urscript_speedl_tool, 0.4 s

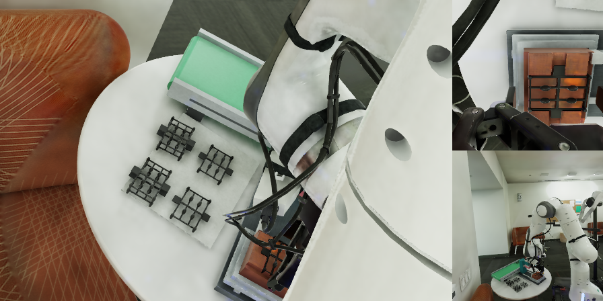R 362 640 435, 0 100 0, 33 0 94, 86. Camera 702, 30 69 66, 92 -40 0

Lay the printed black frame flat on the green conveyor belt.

speedl(in_tool([0.000, -0.002, 0.002, 0.00, 0.01, 0.00]), a=5)
rq_move(8)
